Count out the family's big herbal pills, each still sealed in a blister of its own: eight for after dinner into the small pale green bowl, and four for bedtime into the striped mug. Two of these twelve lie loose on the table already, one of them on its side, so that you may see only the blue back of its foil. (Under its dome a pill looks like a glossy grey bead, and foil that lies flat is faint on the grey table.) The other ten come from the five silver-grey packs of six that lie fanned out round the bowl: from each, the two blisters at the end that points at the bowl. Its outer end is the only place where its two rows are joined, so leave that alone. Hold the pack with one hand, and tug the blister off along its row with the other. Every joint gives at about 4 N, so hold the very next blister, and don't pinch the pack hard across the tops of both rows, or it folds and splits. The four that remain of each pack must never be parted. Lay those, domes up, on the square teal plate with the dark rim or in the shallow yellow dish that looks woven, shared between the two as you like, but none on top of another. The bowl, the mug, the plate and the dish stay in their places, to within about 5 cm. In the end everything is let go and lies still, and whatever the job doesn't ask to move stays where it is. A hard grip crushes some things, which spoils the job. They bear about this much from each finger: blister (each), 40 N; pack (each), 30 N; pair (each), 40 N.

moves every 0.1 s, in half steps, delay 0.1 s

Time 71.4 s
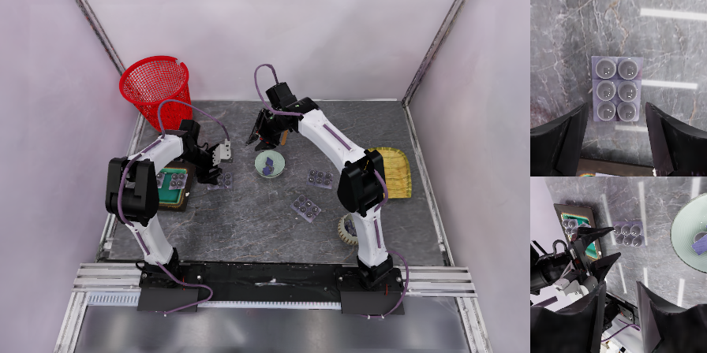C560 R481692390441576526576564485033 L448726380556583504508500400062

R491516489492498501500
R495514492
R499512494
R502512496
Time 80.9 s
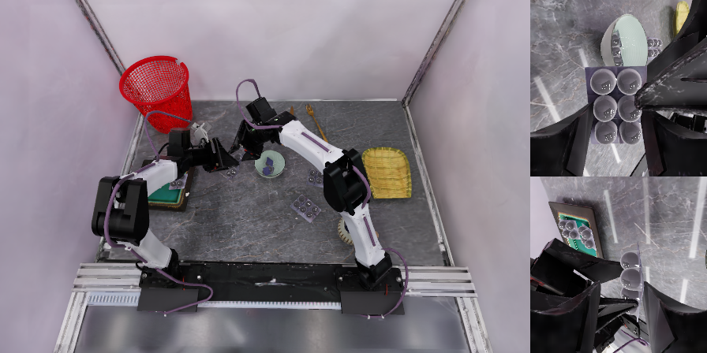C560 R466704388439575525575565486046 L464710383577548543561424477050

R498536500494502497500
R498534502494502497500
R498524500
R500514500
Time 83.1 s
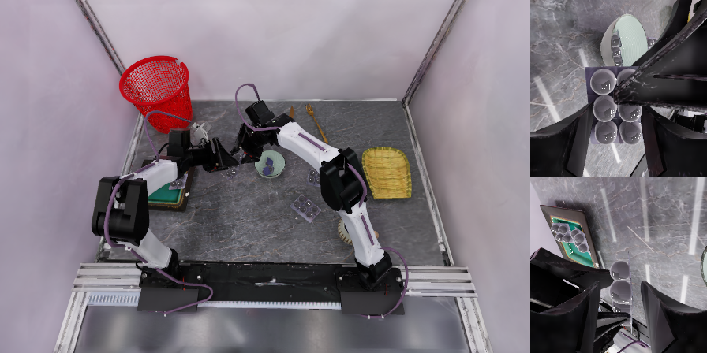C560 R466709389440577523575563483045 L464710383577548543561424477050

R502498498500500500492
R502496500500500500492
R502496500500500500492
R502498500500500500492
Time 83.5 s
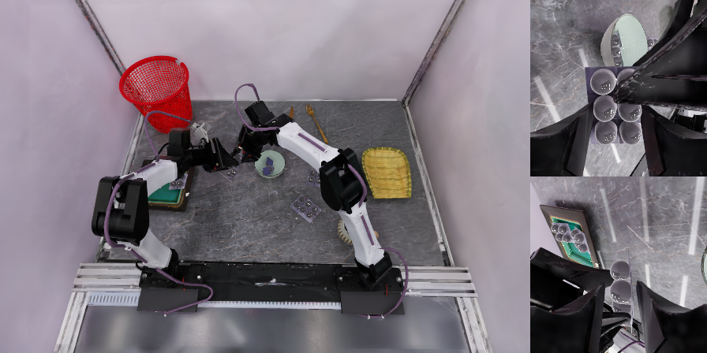C560 R466709388440577523576563483035 L464710383577548543561424477050

R502498500500500500492
R502498500500500500492
R502498500500500500492
R502498500500500500492
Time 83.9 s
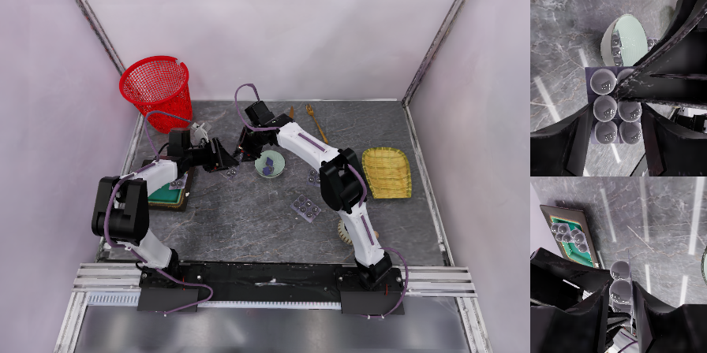C560 R466709388441577523576563483024 L464710383577548543561424477050

R502498500500500500492
R500496500500500500492
R503496506500500500495
R503496512500500500495
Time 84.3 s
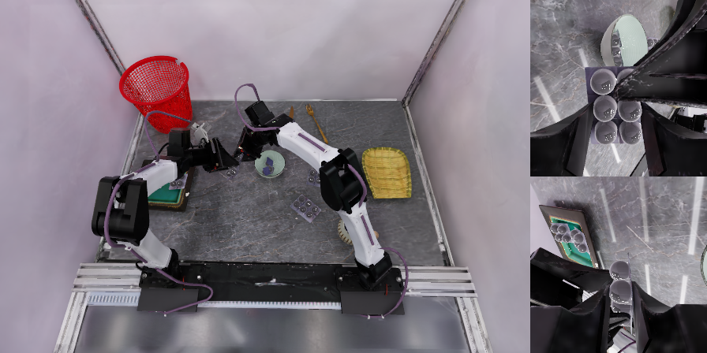C560 R466709388441577523576563483022 L464710383577548543561424477050

R509494525500500500506
R510494539
R519498546 L496506502
R534502555504500502500 L496508500
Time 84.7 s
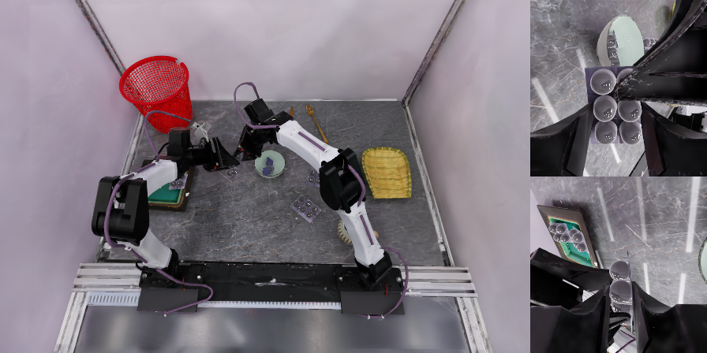C560 R466708389442579521577561482022 L465709383578546542559423476050

R585512542502506478500 L496510496496498504500
R632518533501512452500 L496510496496498504500
R675534523499518430500 L494510497494498505500
R702550512497522414500 L488510503496496504500
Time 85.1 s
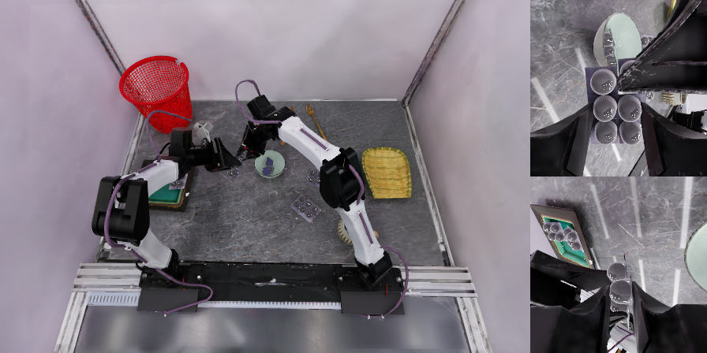C560 R473708391448583521581555481022 L466710382578547541559423476050

R660574490495514432500 L493502507
R609582483495504454500 L499496508
R561572484497498474500 L503492506506500499500
R529554505505498487500 L503490506506502499500
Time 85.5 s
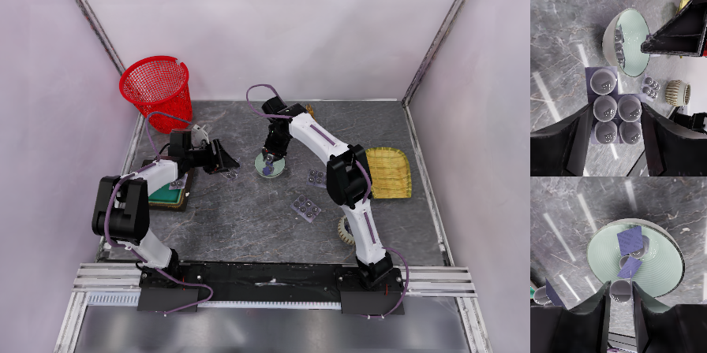C560 R495719390477595520592528472022 L464711382576550541561424480050

R512528517508498495500 L503490506506502499500
R508514515508498497500 L503490506506502499500
R507506513506498497500 L503490506
R511508509 L503490506
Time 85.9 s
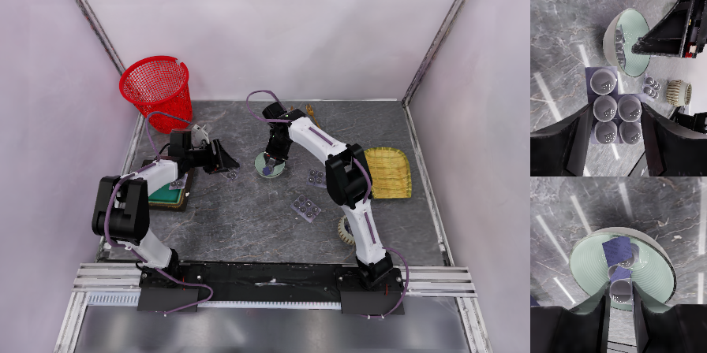C560 R496723391479596521592526472022 L464711382576550541561424479050

R513508505 L503490506
R513508505 L502490504
R512508503 L502490504
R510506503 L502492504
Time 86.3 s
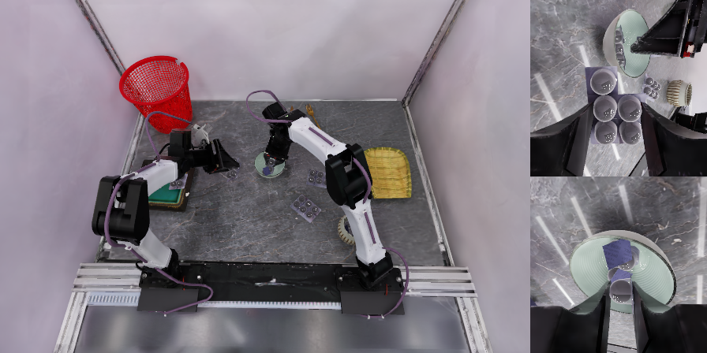C560 R496723391480595522593526473022 L464711382576550541561424478050

R508502503 L502492504
R504500502 L502492502
L502494502
L502494502
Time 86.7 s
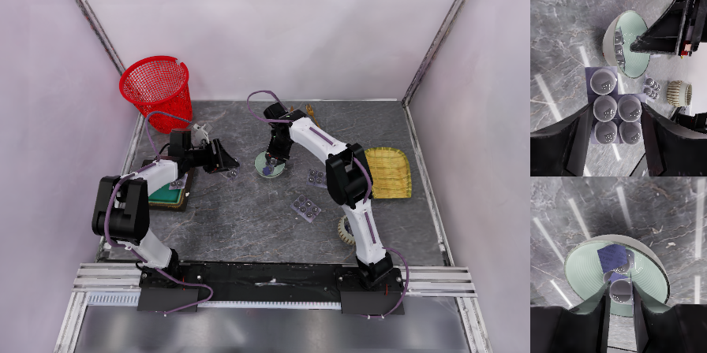C560 R497724392481596522593525474022 L464711382576550542561424478050

L502494502
L502494502
L500494502
L500496500
hold
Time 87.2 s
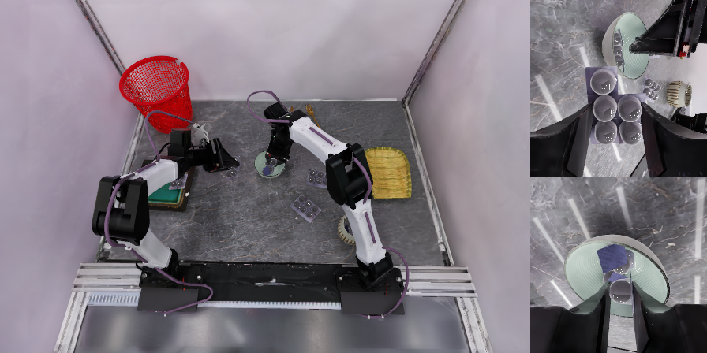C560 R497724392481596522593525474022 L464711383576549542561424478050

hold
hold
R498498498500500502524
R498498498500500502524
R498498500500500502519
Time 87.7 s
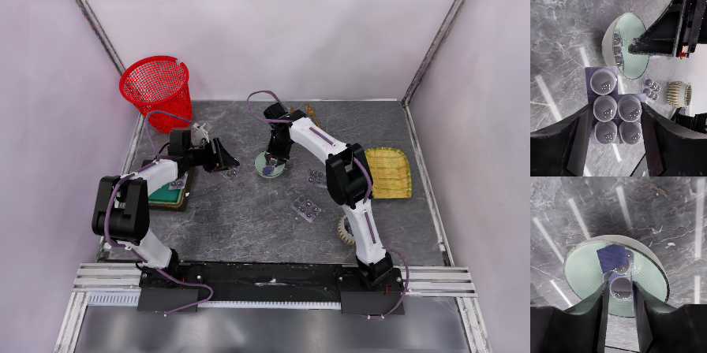C560 R497725391481596522593525474035 L465711383576549542561424477050

R496494502
R496494502
R496494502
R496494502
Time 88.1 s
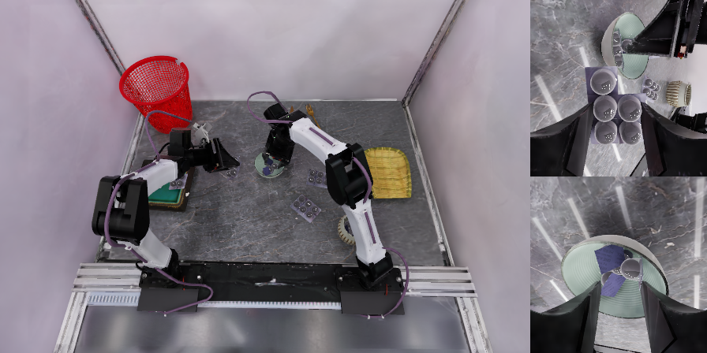C560 R497725391481596522593525473045 L465710383576549542561424477050

R498496500
hold
R501476494
R507454489
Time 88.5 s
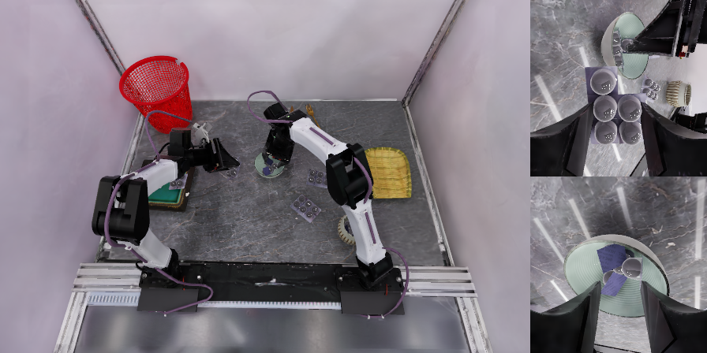C560 R497724392480595523593525474045 L465710383576549542561424477050

R465426489500494522500
R421404492500488542500
R363408502500482564500
R329426503500480576500
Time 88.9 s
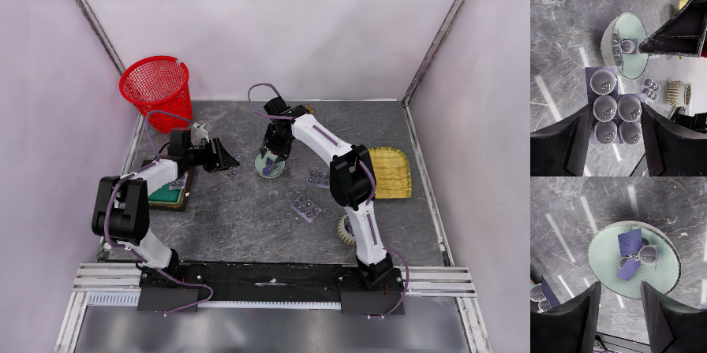C560 R493714392470592524591535477045 L465710383576549542561424477050

R328480493496482563500
R337534480493486547500
R377570480490490525500
R414582484489496513500
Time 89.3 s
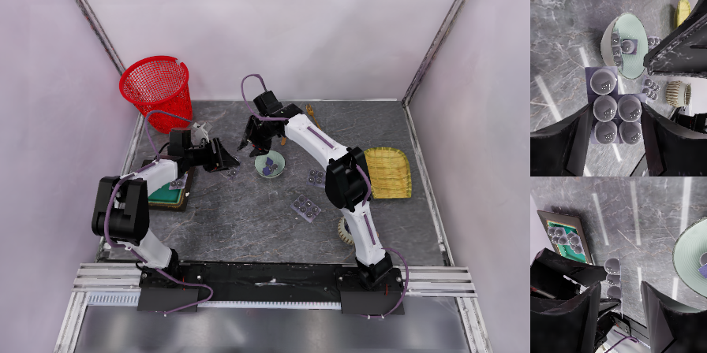C560 R471705391443579524578561486045 L465710383576549542561424477050

R451568493490500505500
R472556499490502503500
R478546502492502501500
R480544500490500499500
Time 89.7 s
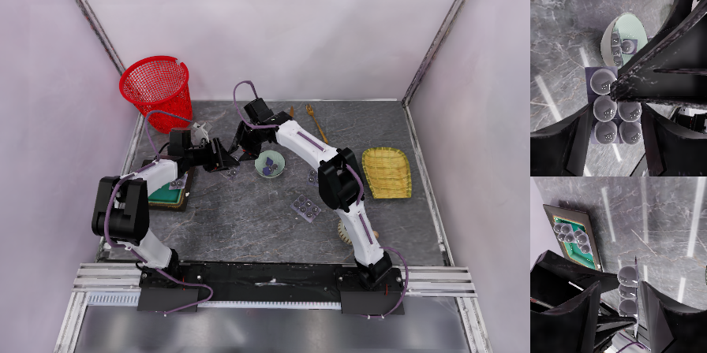C560 R464708390439576523575564486045 L465710383576549542561424477050

R482546498490500497500
R481544496492500497500
R485544493490500497500
R485544491490498497500
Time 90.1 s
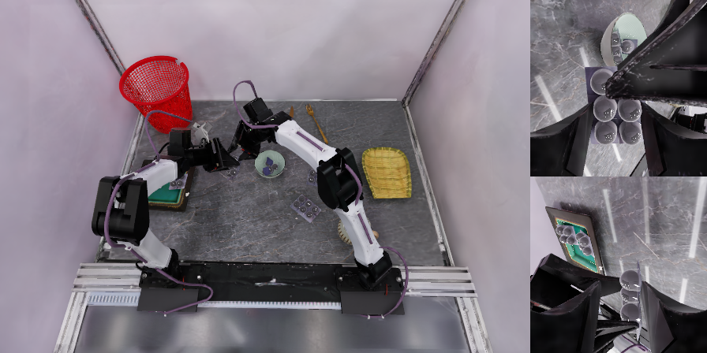C560 R464708391439576524575565486045 L465710383576549542561424477050

R485544491492498497500
R485544491492498497500
R487540491492498497500
R491526495494500499500
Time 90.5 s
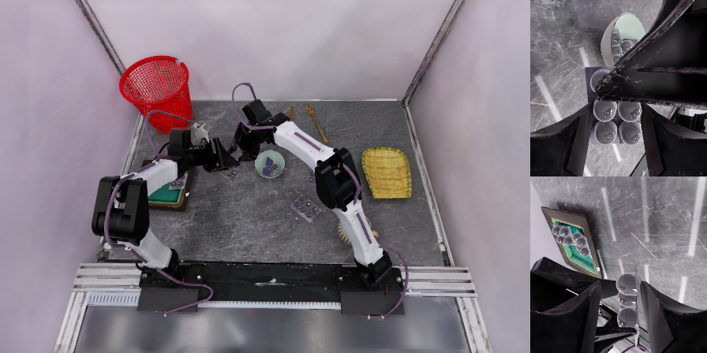C560 R463712391440577522576564485045 L465710383576549542561424477050

R496506500
R500492502
R500488504
R502490504
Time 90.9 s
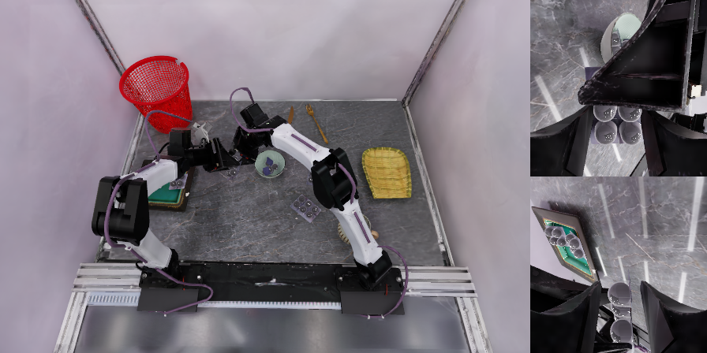C560 R462715390440578520576562483045 L465710383576549542561424477050

R502492504
R502492502
R502494502
R502494502
R502494502
R502494502
R500494500
R500494500
R500494500
R500494500
R500494500
R500496500
R500494502
R502494500502500500495
R502492500502500500495
